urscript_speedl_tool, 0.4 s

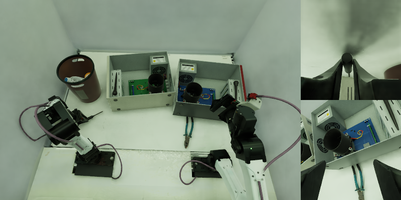R 326 708 360, 16 38 91, 84 43 -33, 88. L -378 969 400, 14 99 7, -52 1 85, 17. Camera 990, 0 88 48, 100 0 0

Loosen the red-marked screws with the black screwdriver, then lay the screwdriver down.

speedl(in_tool([0.000, 0.000, 0.000, 0.00, 0.00, 0.00]), a=5) # right
rq_move(0) # right
speedl(in_tool([-0.002, 0.001, -0.001, -0.01, 0.00, 0.00]), a=5) # left
rq_move(255) # left
